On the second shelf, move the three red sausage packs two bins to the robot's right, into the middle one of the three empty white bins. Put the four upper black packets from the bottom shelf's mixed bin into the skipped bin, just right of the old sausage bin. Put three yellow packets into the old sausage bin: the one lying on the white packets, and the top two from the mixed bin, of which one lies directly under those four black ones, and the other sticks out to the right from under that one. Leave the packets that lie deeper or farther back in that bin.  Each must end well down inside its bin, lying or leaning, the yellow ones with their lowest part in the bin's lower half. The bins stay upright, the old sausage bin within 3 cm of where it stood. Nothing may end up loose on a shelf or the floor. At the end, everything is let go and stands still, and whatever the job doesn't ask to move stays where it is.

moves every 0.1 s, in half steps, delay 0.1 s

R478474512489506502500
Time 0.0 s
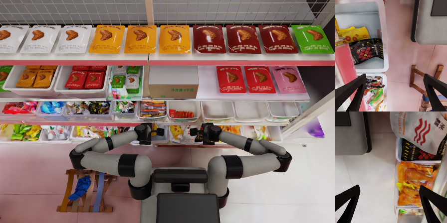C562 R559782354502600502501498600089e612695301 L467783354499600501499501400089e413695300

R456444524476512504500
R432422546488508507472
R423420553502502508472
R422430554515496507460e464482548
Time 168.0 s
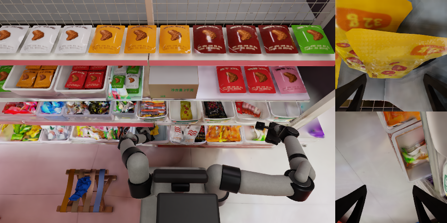C562 R646766351504599511540488591069e611675273 L453843404477573565412513454089e449734328

L506516499498506499500
L507514497
L507512500
L508508498
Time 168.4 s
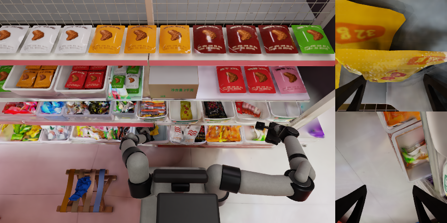C562 R646766351504599511540488591069e611675273 L453846404478573565411512457089e450736328

L507504497
L506502499
L504502498
L506502499
L506502499
L503502499
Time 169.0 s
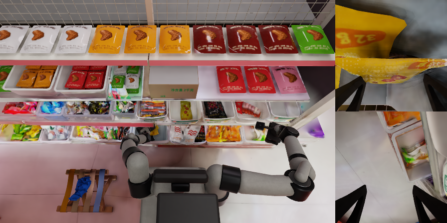C562 R646766351504599511540488591069e611675273 L453846404479573565411512457089e451737328

hold
hold
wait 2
L503502499500500500495
L504502498500500500495
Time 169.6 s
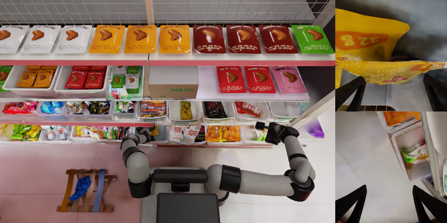C562 R646766351504599511540488591069e611675273 L454846404479573565411513457088e451737328

L504502498500500500460
L501502498500500500460
L498502499499500502460
L498502499499500502460
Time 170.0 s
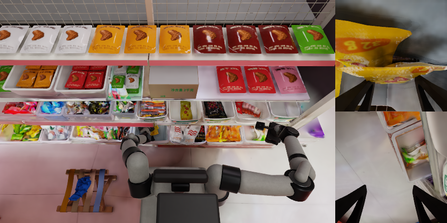C562 R646766351504599511540488591069e611675273 L454846404479573565411513457062e451737328

L501502498499500502460
L501502498500500500460
L504492498499498497490
L502482497502496494490
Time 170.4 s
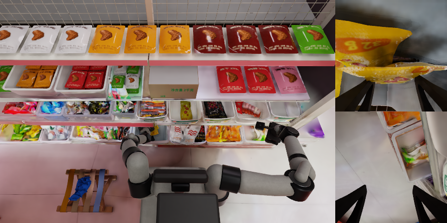C562 R646766351504599511540488591069e611675273 L454846404480573565411513457062e451737328

L505472496503490488490
L497464498504486486490
L491472503505490492490
L488484507504496498490
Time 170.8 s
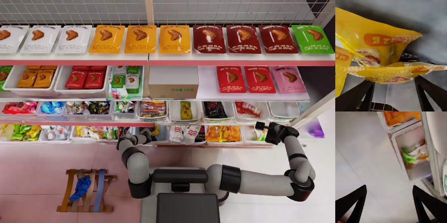C562 R646766351504599511540488591069e611675273 L457843401483575564414521453061e447734327

L490494505
L494494506
L494494506
L494494506
L495494504
L495494504
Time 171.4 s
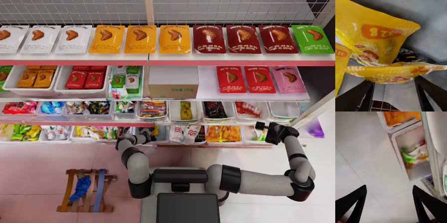C562 R646766351504599511540488591069e611675273 L456843401482575564415521452061e446733327

L498496503
hold
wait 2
L509498497502488489490
L513498494504478476490
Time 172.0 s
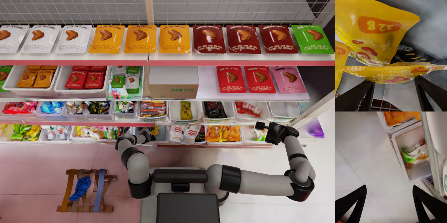C562 R646766351504599511540488591069e611675273 L455842402482574564416522450061e445733327

L514496493504474472490
L505502484501472472490
L503500485501472472490
L505496489503472473490
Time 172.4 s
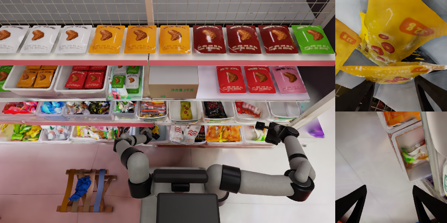C562 R646766351504599511540488591069e611675273 L459840402485576564432539438061e443733326

L504494486503472473490
L508496481501472472490
L506496476500474471490
L507494471500474471490
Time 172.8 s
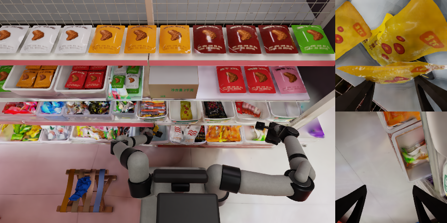C562 R646766351504599511540488591069e611675273 L461838400489577563455552428061e438734323

L506492466497476472490
L508492462495476471490
L501490462492474471490
L491488463491472473490
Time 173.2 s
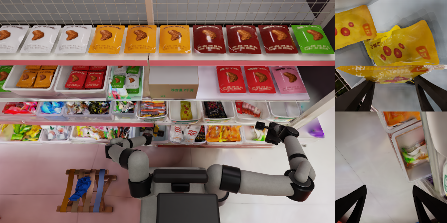C562 R646766351504599511540488591069e611675273 L464835394496580560480558421061e432734319

L486488460490478479490
L485488457488484485490
L490488457490494493490
L493484462494498498490
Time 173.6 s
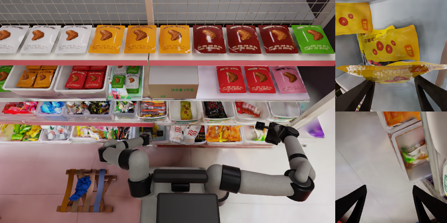C562 R646766351504599511540488591069e611675273 L463832386500584554500554416061e426731315

L497484460497502501490
L496482462
L494478465502502501490
L493476467503502502490
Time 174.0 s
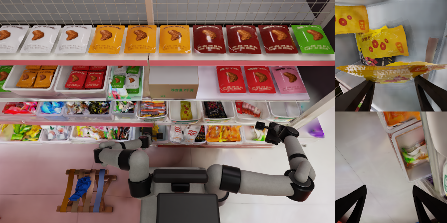C562 R646766351504599511540488591069e611675273 L464829380501585553500553415061e422727312

L496474469
L497470472
L496464476496498502490
L497458479492498505490
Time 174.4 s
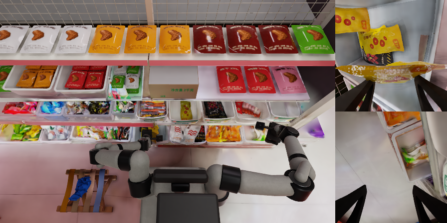C562 R646766351504599511540488591069e611675273 L464823374501584554499554416061e420722310

L496454469482494510490
L497450457475492513490
L506442447469492511490
L513440437465490510490
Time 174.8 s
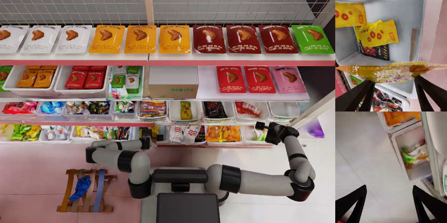C562 R646766351504599511540488591069e611675273 L464813368493590543501543410061e419714310

L533428438466494509490
L553420441467500507490
L579410456476508501490
L590406472484514499490
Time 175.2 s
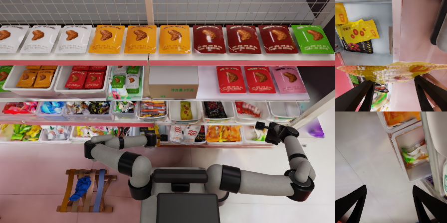C562 R646766351504599511540488591069e611675273 L469800357487596523503523403061e420705312

L592402491496518499490
L596396507503520499490
L593392529516520498490
L591390543524520499490
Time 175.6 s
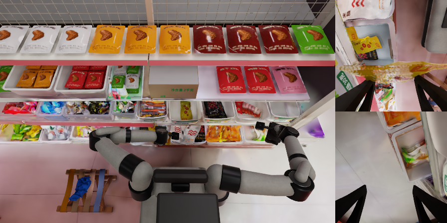C562 R646766351504599511540488591069e611675273 L489778355490597521492520402061e428696320

L587398547528518497490e555440529
L588402552532518495490e554440523
L581416567539516492490
L577428572538514489490
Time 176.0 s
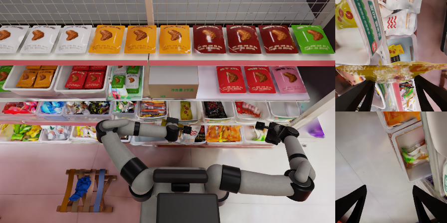C562 R646766351504599511540488591069e611675273 L506758364496591541481539410061e438686326

L566460571533510486490
L559482579533508483490
L541524577530504484490
L525558571524502485490
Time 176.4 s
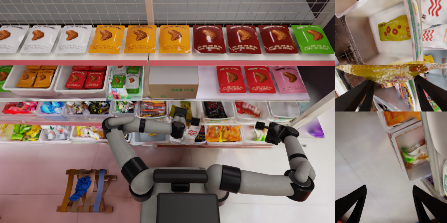C562 R646766351504599511540488591069e611675273 L519750380508577563481563425061e443689330

L512574563515500488490e509558515
L501576553506500494490e512542510
L501554558
L505542563503502499490
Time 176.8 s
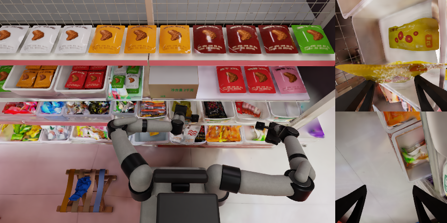C562 R646766351504599511540488591069e611675273 L521761393513569571485572432061e445699333

L502538563502506504490
L503536562500508507490
L500540555498514518490
L504538553500518526490
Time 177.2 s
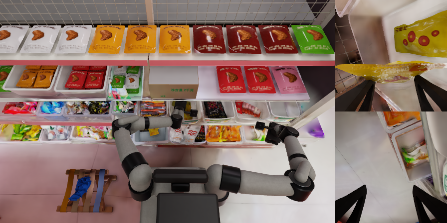C562 R646766351504599511540488591069e611675273 L521768406513569571480572434060e449701335

L504540541496522531490
L506540530494524534490
L503542521493522536490
L502540518494520534490
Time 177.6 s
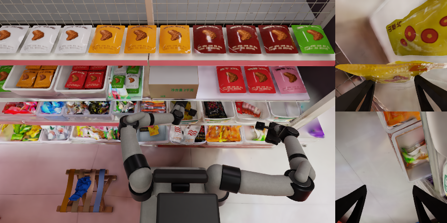C562 R646766351504599511540488591069e611675273 L521776414508573568457564437060e457698337

L505524508496514521490
L503508502497506508490
hold
L494504501
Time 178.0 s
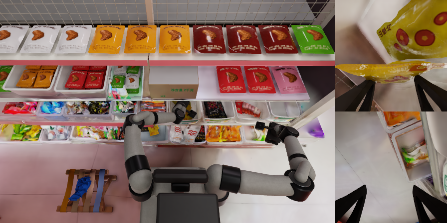C562 R646766351504599511540488591069e611675273 L522780415504575566445557439060e462697338

L494504501
L494504501
L496504502
L497502501
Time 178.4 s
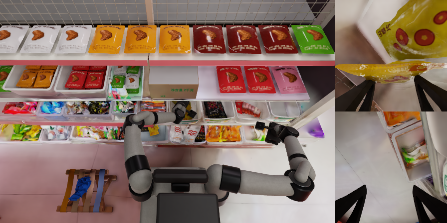C562 R646766351504599511540488591069e611675273 L521780415504575566445557439060e462697338

hold
hold
hold
hold
L501500498500500500514
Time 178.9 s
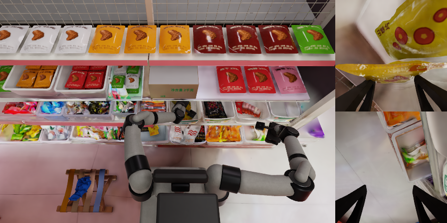C562 R646766351504599511540488591069e611675273 L521780415504575566445556439060e462697338

L501500498500500500513
L501500498500500500512
hold
hold
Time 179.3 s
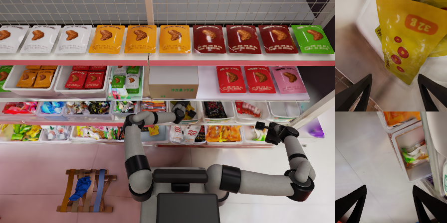C562 R646766351504599511540488591069e611675273 L521780415504575566445556439071e462697338

hold
hold
L499486494502492487500
L499468487501482472500
L500454481504476464500
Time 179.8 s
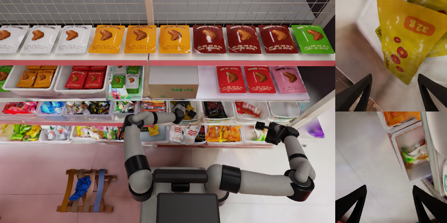C562 R646766351504599511540488591069e611675273 L521778414505575566449559437071e461697338

L496458476503476466500
L498466458501478469493
L498464448501478469493
L498468437500484478475
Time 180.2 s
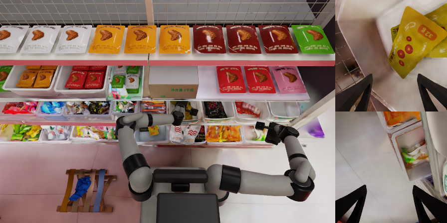C562 R646766351504599511540488591069e611675273 L522770408512572569473569433067e452699336

L493472434500490486480
L491466432500494493474
L490454434498496496486
L486440434491500499478
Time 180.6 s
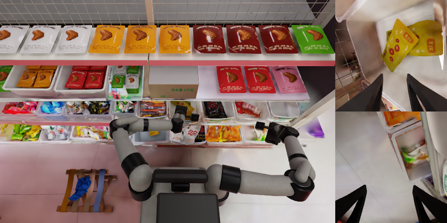C562 R646766351504599511540488591069e611675273 L522765393514572568483569430032e445699333

L482426436486502503487
L462456430476500508485
L448494419469500511494
L424542419464494512491
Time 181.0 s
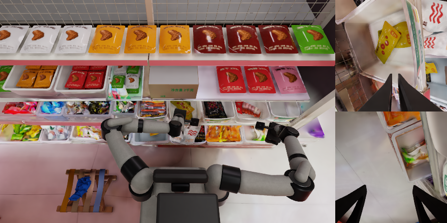C562 R646766351504599511540488591069e611675273 L518755378514581558480559422006e440690328

L411570423464490512500
L403582437470486509500
L397588442472484506500e458500458
L391594455479480503500e458508458
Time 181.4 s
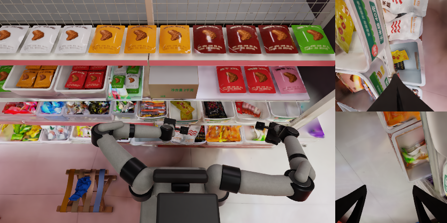C562 R646766351504599511540488591069e611675273 L501769363503593538482538409000e432687321

L389592473488476504500
L388596492495478504500
L391606491496480502500
L397606505503484502500
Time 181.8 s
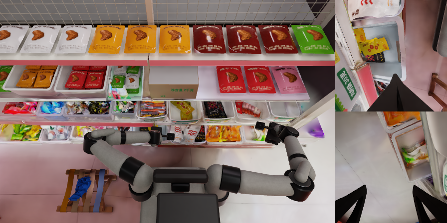C562 R646766351504599511540488591069e611675273 L480788357497596529493529404000e424691314

L403608513511488502500
L422606528517494499500
L438604541521498497500
L465592554524502492500
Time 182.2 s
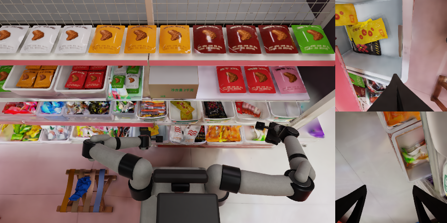C562 R646766351504599511540488591069e611675273 L462809362494593537499537407000e421701312

L485578567529504488500
L500544540517504492500
L502518508
L506500502e494508494
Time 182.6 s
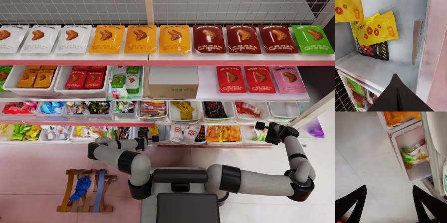C562 R646766351504599511540488591069e611675273 L457822371498587549499549413000e421713313

L504496505e494506494
hold
L495502497
hold
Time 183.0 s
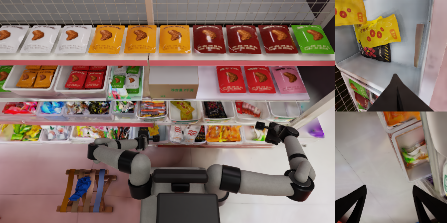C562 R646766351504599511540488591069e611675273 L458821372500586551498550414000e421713312

hold
hold
hold
hold
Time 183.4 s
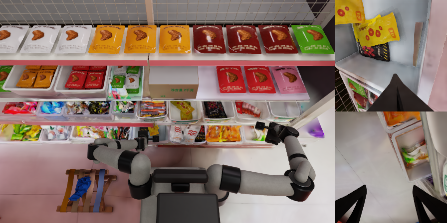C562 R646766351504599511540488591069e611675273 L458821371499587550499550413000e421714312

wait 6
L503522514501500498500
L506544528502500497500
L513552539505502496514
L520548542505504496509
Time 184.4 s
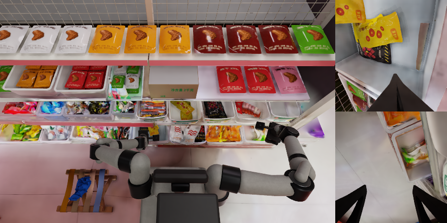C562 R646766351504599511540488591069e611675273 L458826375500586551500551414000e422718314

L523538549506506499517
L523530553508508503509e525546514
L525526550506516509520e528540516
L525528542506520513515
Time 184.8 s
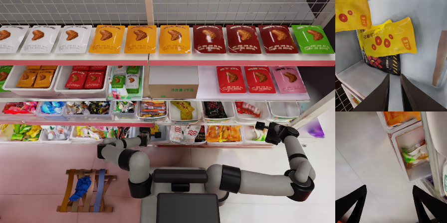C562 R646766351504599511540488591069e611675273 L461832386500583556495556417020e427726317

L522526536504526519522
L526520534505528522515
L525516528505530525523
L521508530505528525516
